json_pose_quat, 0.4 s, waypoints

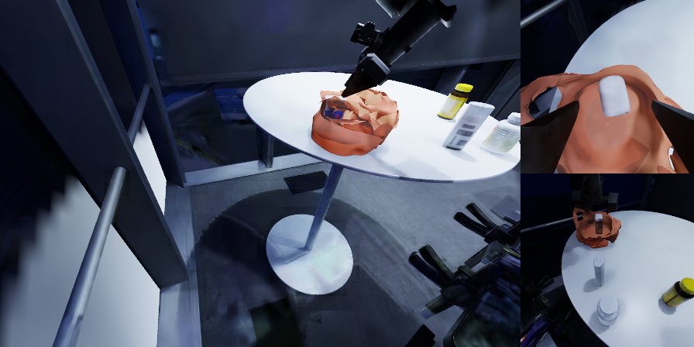R 547 52 124, 45 31 -84, 57 -82 0, 86. Camera 213 535 279, 64 -44 -63, -54 -84 4
{"arm": {"position": [0.547, 0.052, 0.124], "rotation": [0.085, -0.914, -0.288, -0.272], "gripper": 0.086}}

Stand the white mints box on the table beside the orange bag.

{"arm": {"position": [0.559, 0.060, 0.082], "rotation": [0.084, -0.916, -0.284, -0.272]}}
